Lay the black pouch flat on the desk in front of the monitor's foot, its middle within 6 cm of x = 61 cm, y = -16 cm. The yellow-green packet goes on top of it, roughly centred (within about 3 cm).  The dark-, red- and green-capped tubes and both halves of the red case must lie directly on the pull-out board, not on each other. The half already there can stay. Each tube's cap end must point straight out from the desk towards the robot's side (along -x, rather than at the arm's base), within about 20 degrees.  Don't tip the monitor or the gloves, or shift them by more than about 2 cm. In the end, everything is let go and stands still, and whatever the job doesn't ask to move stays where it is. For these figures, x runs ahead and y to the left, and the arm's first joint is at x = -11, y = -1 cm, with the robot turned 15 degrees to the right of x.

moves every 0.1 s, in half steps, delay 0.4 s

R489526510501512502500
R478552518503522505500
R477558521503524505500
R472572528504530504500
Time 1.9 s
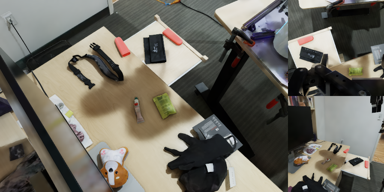C564 R563589384518598509538501408088e665527408

R469578531505534506500
R466584535506536508500
R465588538506538508500
R465590538506538508500
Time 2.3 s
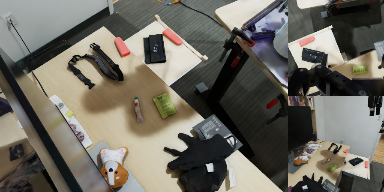C564 R560594385518598508531503405088e665527408

R467586537506538508500
R466588540506540508500
R466588540506540508500
R466586540506538508500
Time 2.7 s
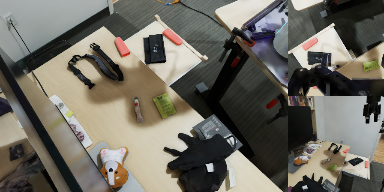C564 R555606389517598507514505401088e662526406

R466586540506538508500
R465588538506540508500
R465586538505540506500
R465586538505540506500
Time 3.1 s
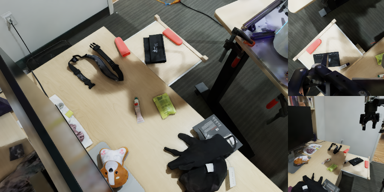C564 R550619393515599506494507400088e657525404

R465588538504540507500
R466586535504538507500
R466588535503540505500
R465588533503540505500
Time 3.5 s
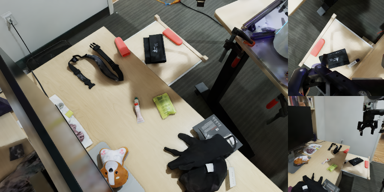C564 R545631398512599505475508404088e650525402

R466586531501540506500
R466588531501540506500
R466588531499542507500
R466586531498542505500
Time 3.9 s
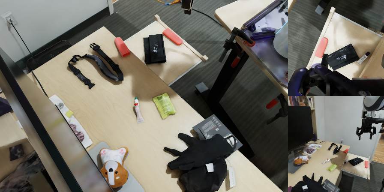C564 R540644403510599506457510410088e641525400

R464588531498542505500
R463588532500542504500
R460584532500540504500
R456586533500540504500
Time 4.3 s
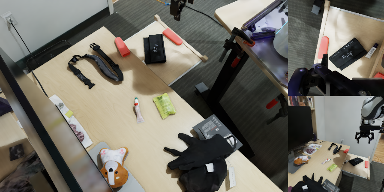C564 R535657407508600505441509420088e630527399

R455586534500542504500
R455586534500540504500
R453588535500540504500
R453590535500542504500
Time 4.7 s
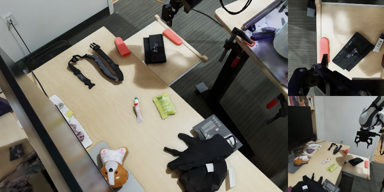C564 R531669411506600503426507433088e619531397

R455588534500540504500
R455588534498540505500
R454588532498540505500
R455584530498538505500
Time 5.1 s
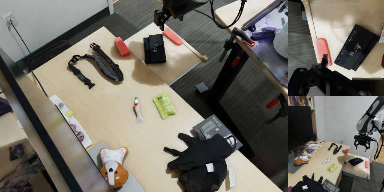C564 R526682415505600502414505449088e607537396

R463564521497530504500
R468554516497526504500
R471544513497524504500
R472538512497522504500
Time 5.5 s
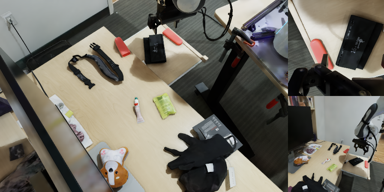C564 R521694420503600502406503466088e597545396

R476534510497518504500
R478530509497516504500
R481526507496514502500
R483524506496514502500
